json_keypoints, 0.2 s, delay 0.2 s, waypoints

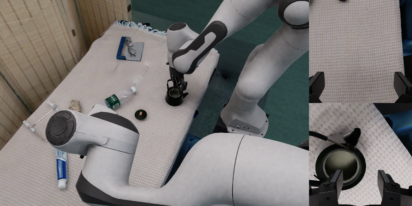R 296 -214 113, -14 11 -99, -78 60 17, 44. L 333 252 330, 4 -34 -94, -100 0 -4, 85. Camera 55 476 1044, 27 -50 -82, -89 -46 -1
{"right": {"points": [312.3, -226.3, 230.8, 321.0, -232.8, 107.1, 271.1, -194.2, 118.1]}, "left": {"points": [327.8, 292.7, 443.2, 280.2, 252.2, 328.1, 385.1, 252.6, 332.4]}}

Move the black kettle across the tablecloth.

{"right": {"points": [313.1, -223.4, 228.1, 321.5, -229.8, 104.4, 272.3, -190.9, 115.5]}, "left": {"points": [328.6, 293.3, 440.9, 279.9, 252.3, 326.4, 384.8, 252.4, 329.8]}}
